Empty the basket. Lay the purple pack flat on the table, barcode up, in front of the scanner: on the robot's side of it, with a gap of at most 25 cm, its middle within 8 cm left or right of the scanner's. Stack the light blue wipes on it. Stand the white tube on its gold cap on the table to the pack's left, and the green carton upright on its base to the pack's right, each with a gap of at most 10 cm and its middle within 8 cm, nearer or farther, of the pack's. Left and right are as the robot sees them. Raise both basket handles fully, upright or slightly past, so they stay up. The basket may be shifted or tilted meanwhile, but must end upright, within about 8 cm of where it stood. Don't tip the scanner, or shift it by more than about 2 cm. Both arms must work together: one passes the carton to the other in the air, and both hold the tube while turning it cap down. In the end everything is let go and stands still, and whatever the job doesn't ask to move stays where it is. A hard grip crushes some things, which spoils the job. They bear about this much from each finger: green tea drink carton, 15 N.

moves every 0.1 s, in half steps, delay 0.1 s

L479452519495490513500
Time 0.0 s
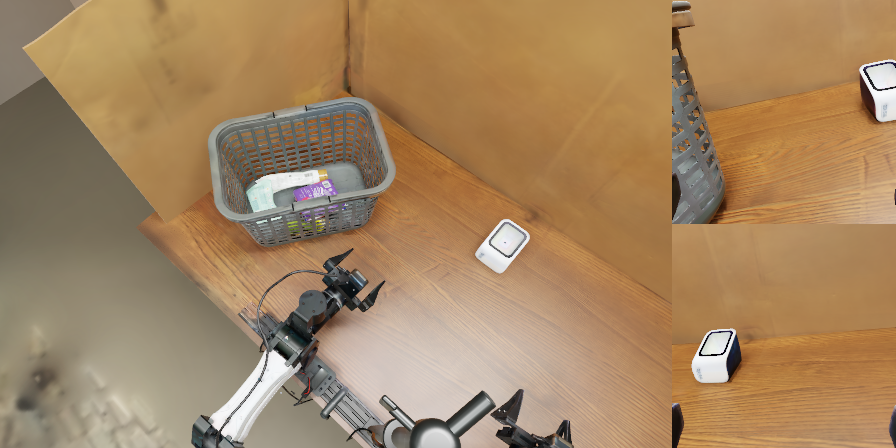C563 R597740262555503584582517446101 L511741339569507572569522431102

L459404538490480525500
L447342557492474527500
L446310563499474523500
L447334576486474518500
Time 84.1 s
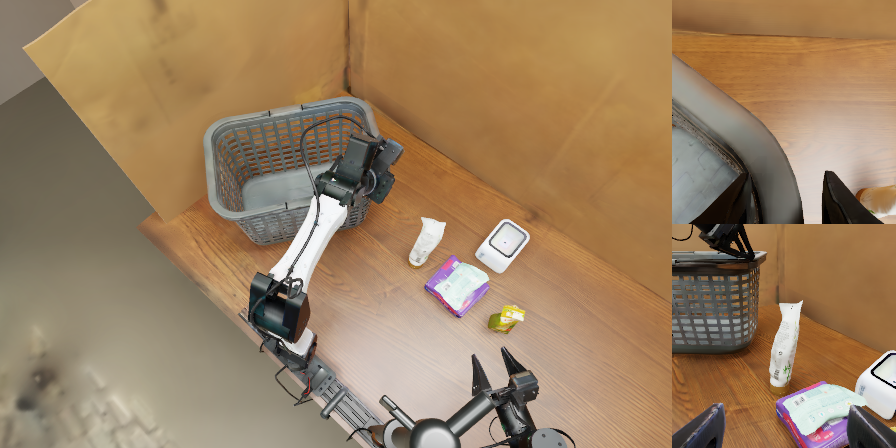C563 R569728286477505597597501523060 L522718387548568555575500434031

L503500500500502500494
L501500499500502500494
L503500497499502499494
L504500496499502499494
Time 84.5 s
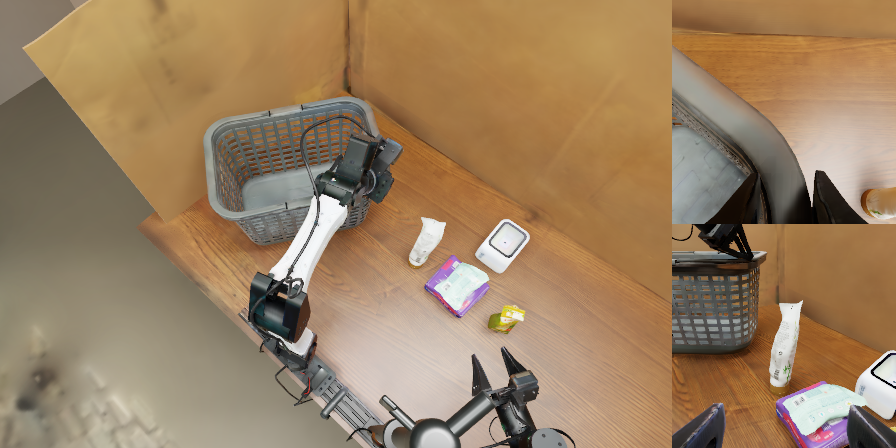C563 R569728286477505597597501523060 L522718388547569556576501435023

L507498496497504497494
L507498496497504497494
L507498496497504497494
L506498495499504496494
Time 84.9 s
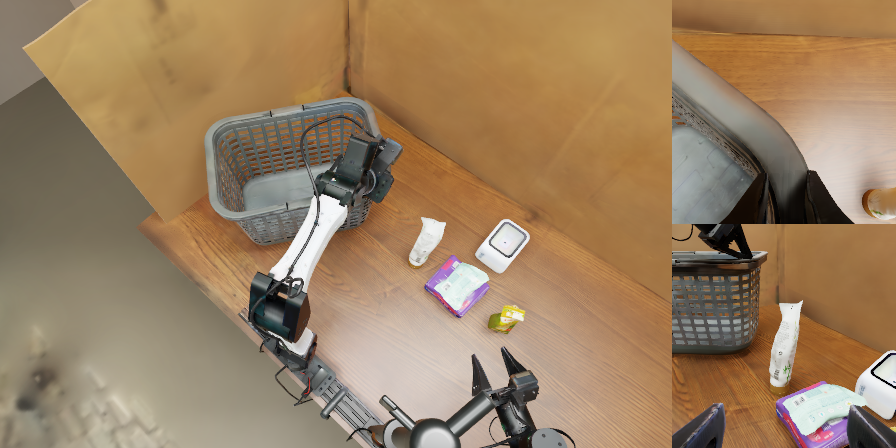C563 R569728286477505597597501523060 L522718388547569556576501435017

L507498496499504496495
L504498496497502497495
L503498497499500499507
hold
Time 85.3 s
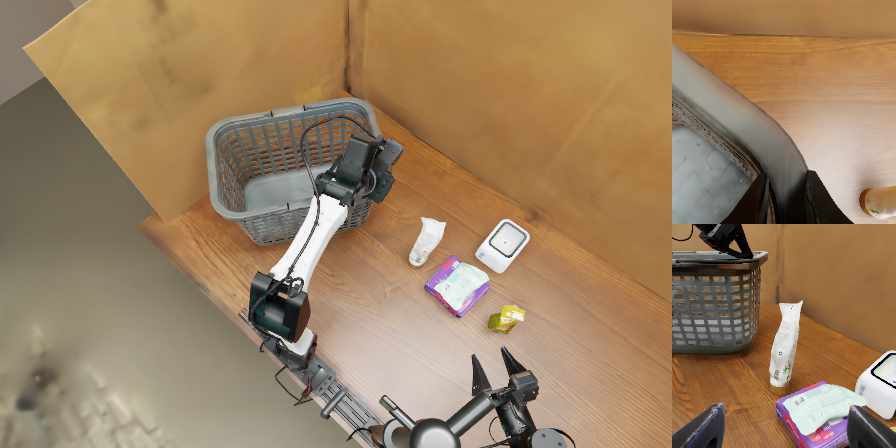C563 R569728286477505597597501523060 L522718387548568555575501434017

hold
hold
L500486500500500489500
L497474500502500479500
L492448500507498461500
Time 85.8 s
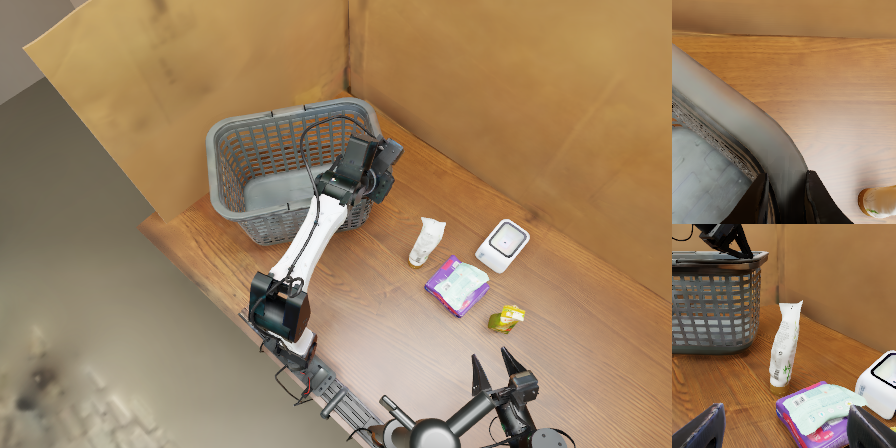C563 R569728286477505597597501523060 L523718387550567554574498433017

L486426497511498447500
L477408486513500440500
L468402483513498437500
L468420483511498450500
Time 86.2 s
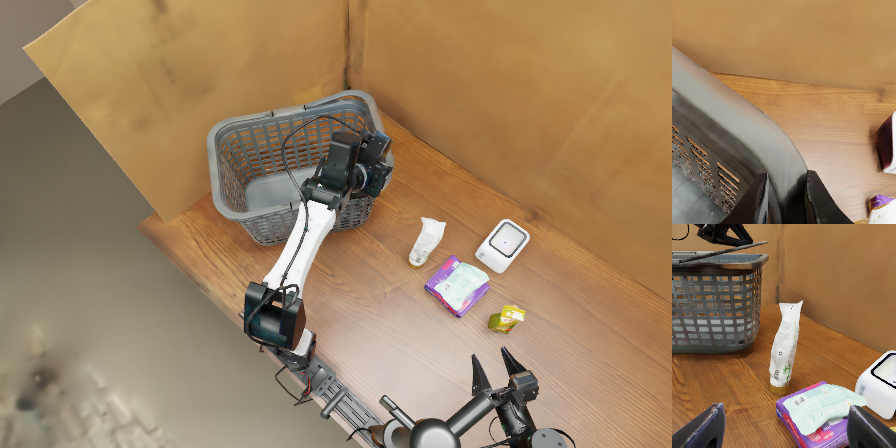C563 R569728286477505597597501523060 L522708388568546557571479432017

L471438483509498462500
L478460485505496479525
L484474488505496487525
L483480494506494495513
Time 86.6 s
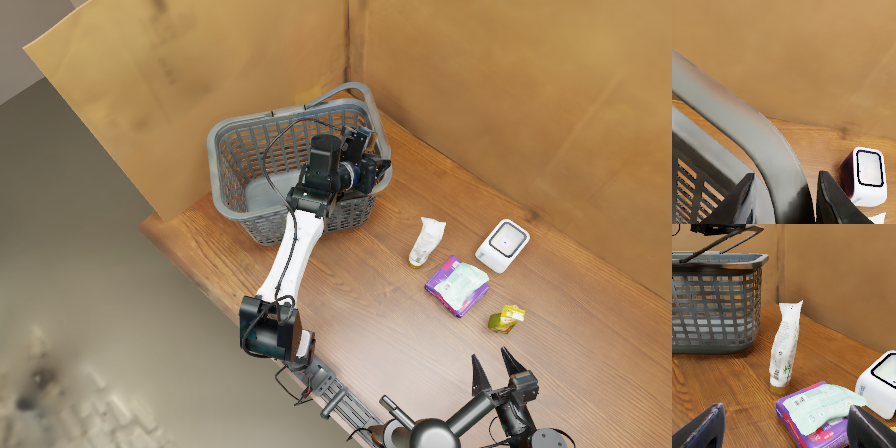C563 R569728286477505597597501523060 L520702387575534556566469431035

L479486500507490499500
L476488503507488502500
L474488505507488502500
L483504511527480527500
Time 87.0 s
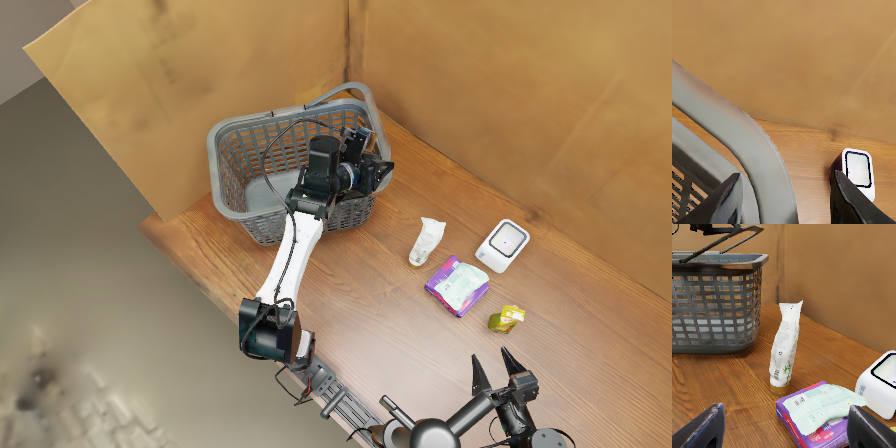C563 R569728286477505597597501523060 L520700386577532556564467431041

L495524518546474550500
L498530524559470573500
L492526527563468586500
L476516530560462595500
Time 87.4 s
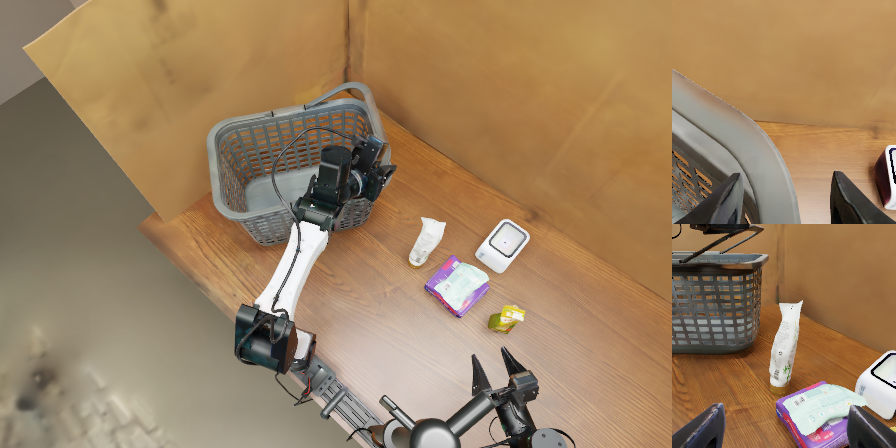C563 R569728286477505597597501523060 L522704386563535569574501433041

L468506530555458599500
L461502525545452600500
L457500524537446599500
L455494525526450582500
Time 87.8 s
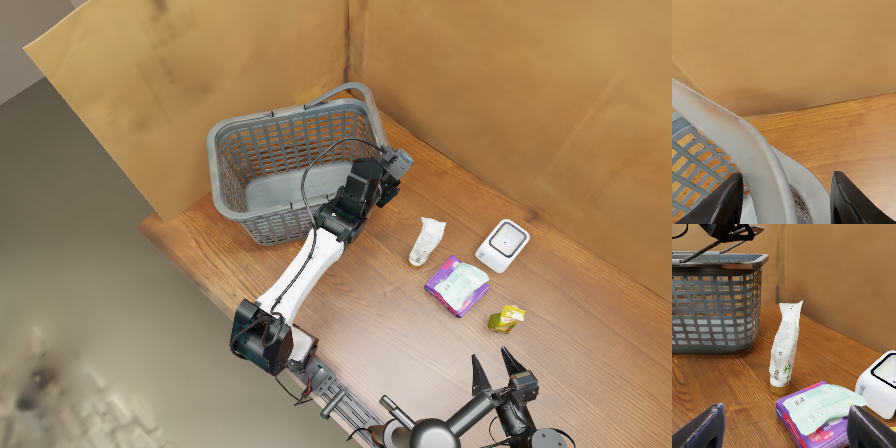C563 R569728286477505597597501523060 L522706387534539586571550450041

L455484525521454565500
L451462518518464535500
L454446509516474512500
L446430500515478489500
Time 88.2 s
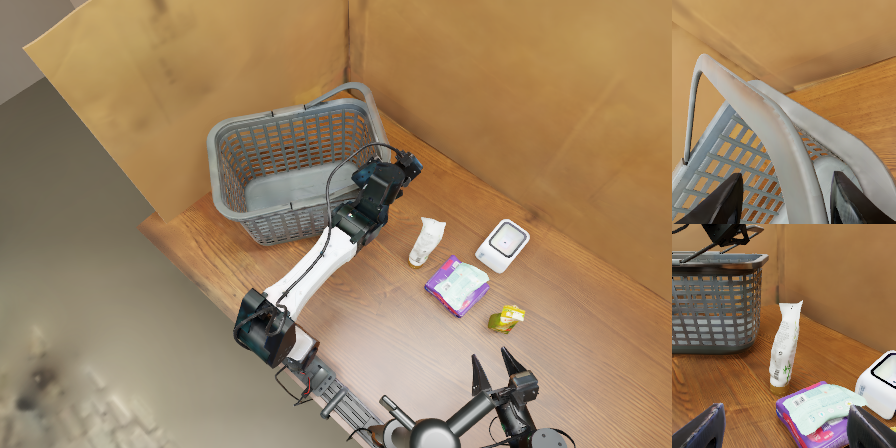C563 R569728286477505597597501523060 L517705389511537592564569465041

L438414494517480474500
L421400491517478457495
L408398489514476447495
L404410487510476442494
